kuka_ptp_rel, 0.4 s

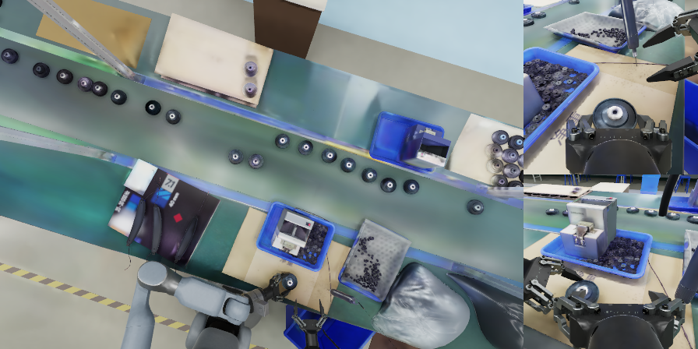R joints -117 72 69 135 25 -29 -31, 301 -326 97, 78 23 -58, 27 -96 -1, 103. L joints 6 -70 67 -111 -71 31 -33, 320 -242 35, 30 -71 -64, -92 -38 0, 73. Camera 725 27 1082, 5 1 -100, 30 -95 0

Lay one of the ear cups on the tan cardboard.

L: PTP_REL {A1 -2.78, A2 -1.16, A3 4.17, A4 1.76, A5 -1.41, A6 -4.26, A7 0.41}
L: GRIP(93.5)
